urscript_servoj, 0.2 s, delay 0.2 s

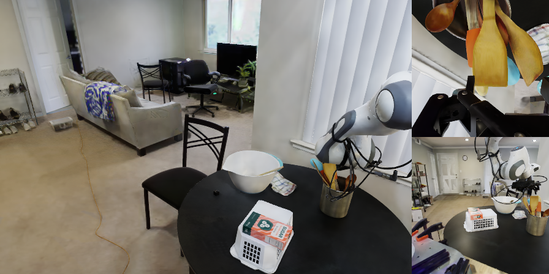R joints -15 48 -6 -97 15 184 -20, 749 -304 303, 56 -27 -78, 25 96 -15, 78. Camera -114 534 904, 87 -25 -41, -28 -96 -1
servoj([-0.2581, 0.8440, -0.1011, -1.7005, 0.2688, 3.2176, -0.3524])
rq_move(28)

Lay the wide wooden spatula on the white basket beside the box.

servoj([-0.3581, 0.9612, -0.0089, -1.6044, 0.2024, 3.3440, -0.4232])
rq_move(29)
